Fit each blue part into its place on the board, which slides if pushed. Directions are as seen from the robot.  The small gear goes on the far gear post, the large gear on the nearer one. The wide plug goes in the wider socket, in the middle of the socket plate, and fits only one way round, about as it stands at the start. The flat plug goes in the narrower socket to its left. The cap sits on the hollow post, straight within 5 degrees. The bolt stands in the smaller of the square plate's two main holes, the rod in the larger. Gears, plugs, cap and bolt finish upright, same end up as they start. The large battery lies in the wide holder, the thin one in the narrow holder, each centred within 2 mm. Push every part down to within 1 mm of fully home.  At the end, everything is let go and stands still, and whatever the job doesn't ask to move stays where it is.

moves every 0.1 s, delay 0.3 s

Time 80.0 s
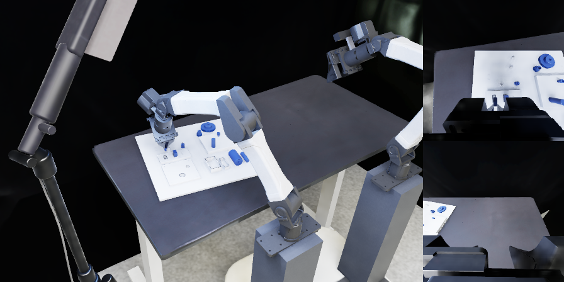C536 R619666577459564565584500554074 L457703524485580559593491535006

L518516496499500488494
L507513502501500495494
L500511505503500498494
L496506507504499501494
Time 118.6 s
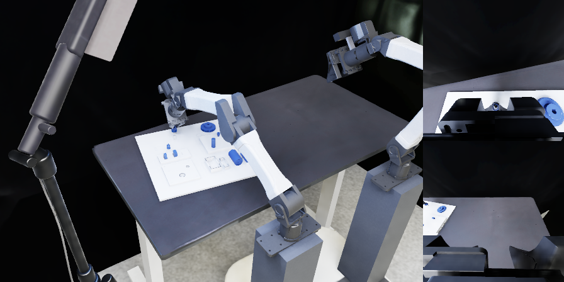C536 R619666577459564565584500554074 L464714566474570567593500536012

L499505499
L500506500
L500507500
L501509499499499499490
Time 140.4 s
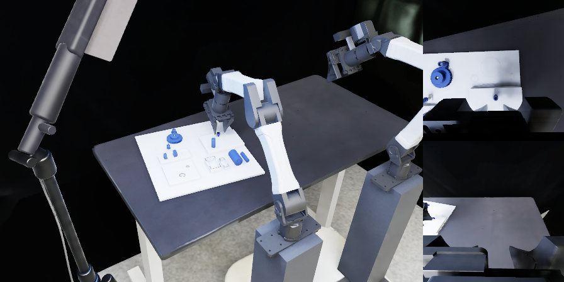C536 R619666577459564565584500554074 L509712554487593535594500535037

L499497507503499501500
L500497507503500501500
L499497507503500501500
L500498506
L500498505
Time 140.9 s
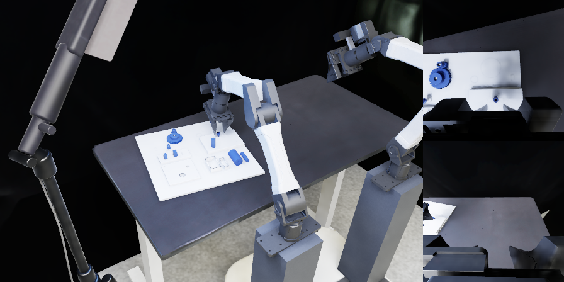C536 R619666577459564565584500554074 L509712554487592536593499536037

L501499503
hold
hold
hold
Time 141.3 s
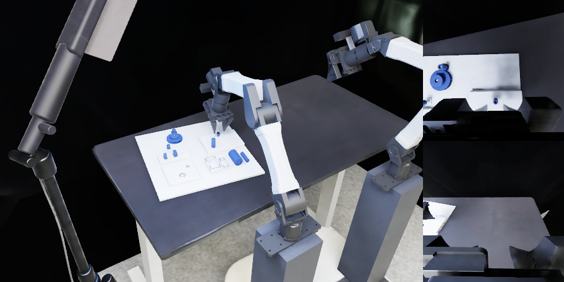C536 R619666577459564565584500554074 L509712556486592538593499536037

hold
L499502500
L498505501
L497507502
L497509502
L497508501
L497507501
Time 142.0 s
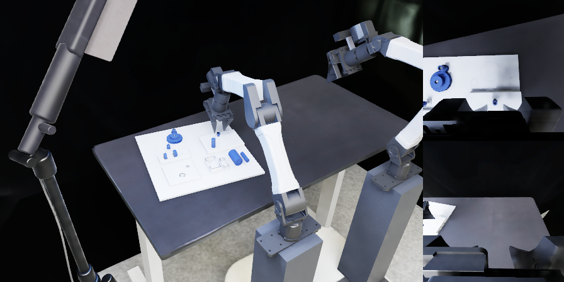C536 R619666577459564565584500554074 L509712556486591538593499536037

L497507501
L497507500
L498507499
L498507498
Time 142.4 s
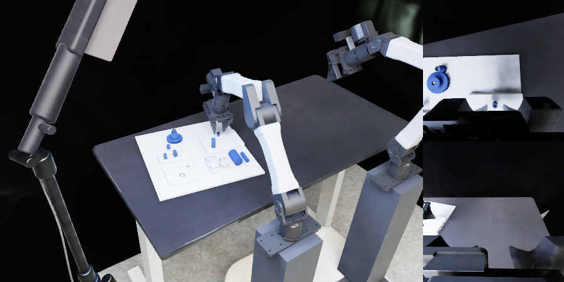C536 R619666577459564565584500554074 L509714557486591538593499536037

L499506497
L499507496
L499507496
L499507496
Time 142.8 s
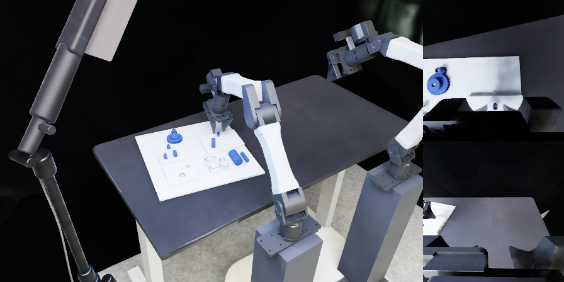C536 R619666577459564565584500554074 L508714558486591539593499536037

L500506496
L501505496
L501502498
hold
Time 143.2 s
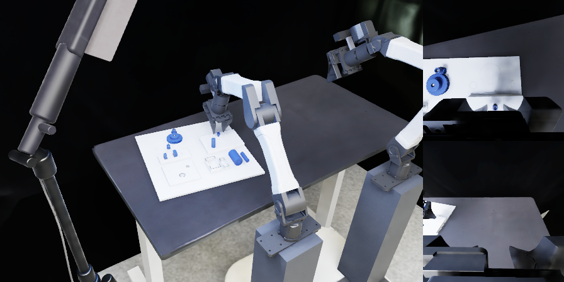C536 R619666577459564565584500554074 L508715557486591538593499536037

hold
hold
hold
L500499500500500500463
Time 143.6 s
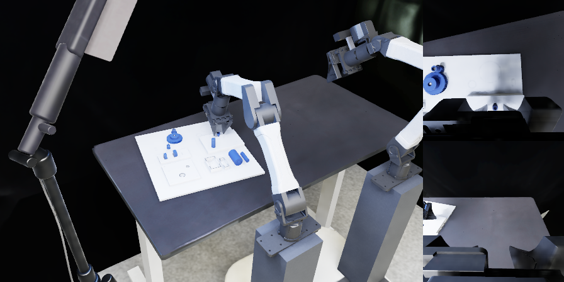C536 R619666577459564565584500554074 L509716557486592537593499536037

L500499500500500500463
L500499500500500500477
L500499500500500500491
L500499500500500500491
L500499500500500500491
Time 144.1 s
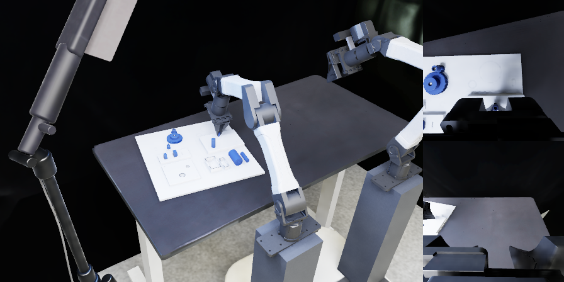C536 R619666577459564565584500554074 L508716557486592537593500536010

L500485500
L500471500
L499453499
L499443497
L494458481497500499491
L489479463493500497491
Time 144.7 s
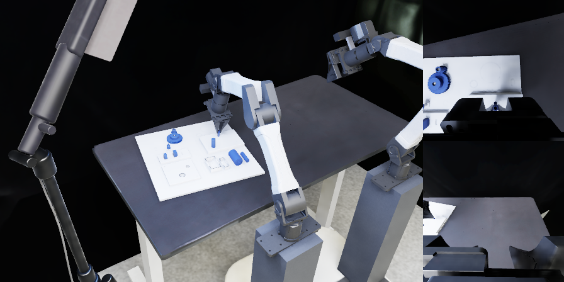C536 R619666577459564565584500554074 L508709558486591538593500536009

L485499448488499495491
L482498444490499495491
L482487449495501497491
L484478455499502499491
